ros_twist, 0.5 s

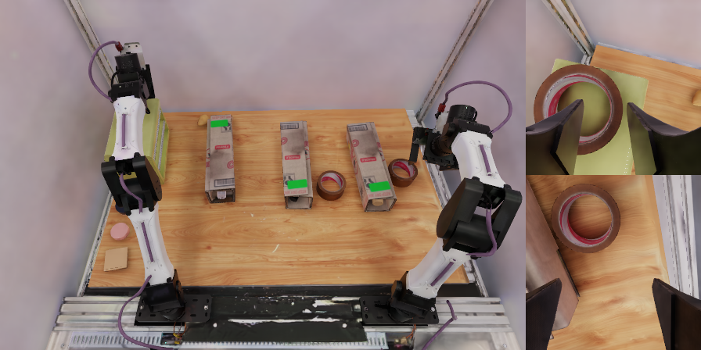R 397 -434 151, 47 -11 -88, -23 -97 -1, 87. L 610 465 254, 80 36 -49, 32 -93 -16, 42. Camera -177 42 951, 55 2 -83, 1 -100 -2

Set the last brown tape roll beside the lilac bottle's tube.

right_twist: {linear: {x: 0.000, y: 0.000, z: 0.000}, angular: {x: 0.00, y: 0.00, z: 0.00}}
right_gripper: {position: 0.088}
left_twist: {linear: {x: 0.020, y: 0.010, z: -0.048}, angular: {x: -0.02, y: 0.05, z: 0.00}}
left_gripper: {position: 0.043}
